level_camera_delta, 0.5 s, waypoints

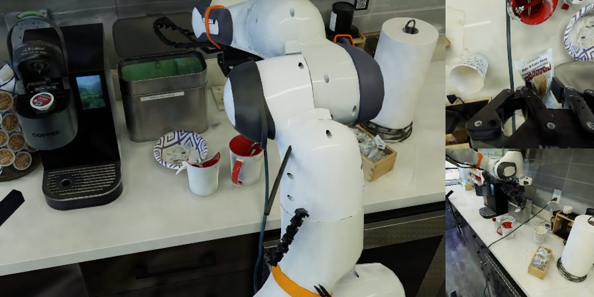R 54 745 1094, -1 98 18, -100 -1 -3, 36. Camera 974, 0 66 75, 100 0 0

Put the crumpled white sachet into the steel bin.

R314449578546482508464
